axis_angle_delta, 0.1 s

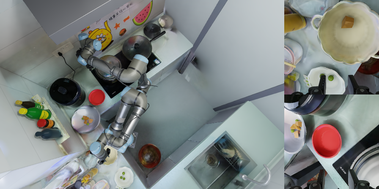R 483 -332 349, -6 47 -88, 11 -87 -47, 40. L 124 405 244, -14 34 -93, -28 -92 -29, 37. Camera -124 130 1582, 6 -26 -96, -97 -24 0

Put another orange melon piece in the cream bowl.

right position: 0.0 0.0 0.0; rotation: 0.64 0.77 -0.03 0.1; gripper: 4.0
left position: 3.9 -4.0 3.4; rotation: 0.92 0.39 -0.03 4.3; gripper: 3.7
